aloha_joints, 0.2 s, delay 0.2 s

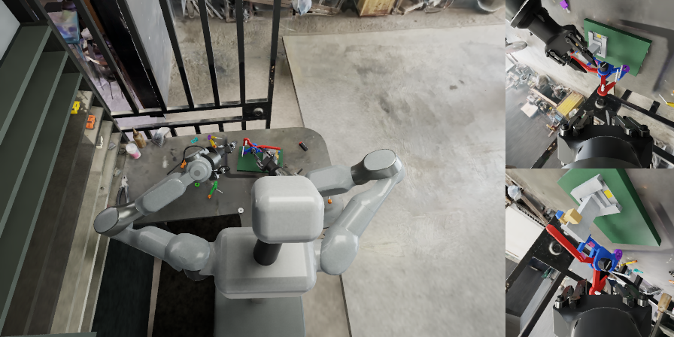R joints 52 51 -109 127 -98 0 -53, 539 2 168, 84 44 -32, -54 68 -50, 37. L joints -11 -25 30 -129 39 -10 55, 516 108 272, 73 -44 -53, 8 82 -57, 25. Camera -184 39 1283, 49 -1 -87, -2 -100 0
[-0.188, -0.435, 0.520, -2.252, 0.688, -0.177, 0.954, 0.28, 0.913, 0.895, -1.896, 2.217, -1.709, -0.005, -0.930, 0.42]

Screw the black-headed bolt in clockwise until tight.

[-0.188, -0.435, 0.520, -2.252, 0.688, -0.177, 0.954, 0.28, 0.886, 0.923, -1.706, 2.214, -1.327, -0.010, -0.984, 0.43]
